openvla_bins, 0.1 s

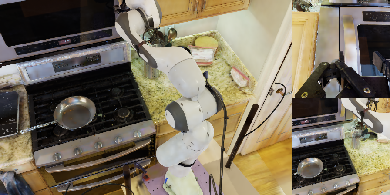R -98 -411 1368, -26 -9 96, -94 26 -23, 58. Camera 1556, 0 -65 -76

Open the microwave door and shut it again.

128 129 128 128 128 129 170
